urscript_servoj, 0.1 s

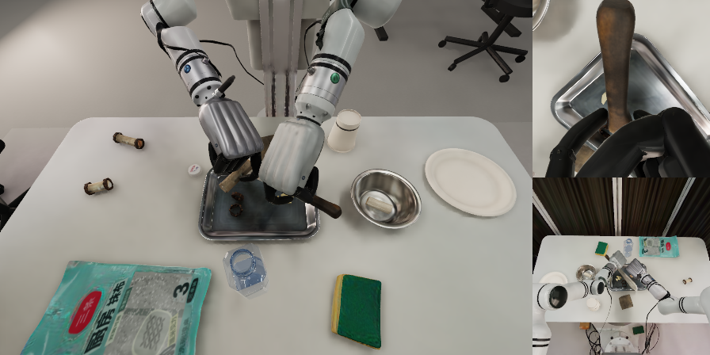R joints 74 -91 -3 -82 -39 50 -54, 485 -76 107, 1 12 -99, 65 75 9, 20, tips -32 95 116, -51 112 136, -39 71 78, -49 76 61, -64 78 50. L joints -94 -93 7 -68 5 30 60, 521 35 106, -10 1 -99, 76 -64 -9, 23, tips 20 95 120, 42 117 141, 33 73 79, 47 77 69, 61 81 58. Camera 719 7 469, -53 -6 -84, -5 100 -4
servoj([1.2836, -1.5803, -0.0437, -1.4392, -0.6764, 0.8710, -0.9468]) # right
rq_move(205) # right
set_thumb([-0.032, 0.095, 0.116]) # right
set_index([-0.051, 0.112, 0.136]) # right
set_middle([-0.039, 0.071, 0.078]) # right
set_ring([-0.049, 0.076, 0.061]) # right
set_little([-0.064, 0.078, 0.050]) # right
servoj([-1.6403, -1.6287, 0.1164, -1.1866, 0.0916, 0.5168, 1.0510]) # left
rq_move(198) # left
set_thumb([0.020, 0.095, 0.120]) # left
set_index([0.042, 0.117, 0.141]) # left
set_middle([0.033, 0.073, 0.079]) # left
set_ring([0.047, 0.077, 0.069]) # left
set_little([0.061, 0.081, 0.058]) # left

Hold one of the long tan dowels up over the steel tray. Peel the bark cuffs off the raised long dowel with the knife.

servoj([1.2838, -1.5787, -0.0412, -1.4401, -0.6818, 0.8638, -0.9432]) # right
rq_move(255) # right
rq_move(255) # left
